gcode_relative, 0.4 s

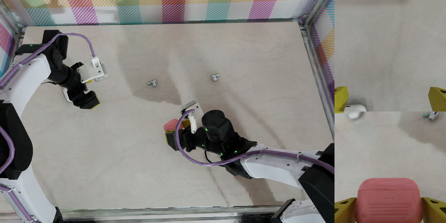R 281 -30 70, 50 69 -53, 60 -71 -36, 60. L 417 233 82, 14 -35 -93, -93 -38 0, 80. Camera -6 2 812, 42 -1 -91, -3 -100 -1

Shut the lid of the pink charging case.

T1 G91 G1 X0.2 Y0.0 Z-6.3 A-5.9 B1.9 C-9.2 S19.6
T2 G91 G1 X26.0 Y46.6 Z-13.9 A9.7 B4.0 C3.0 S80.1
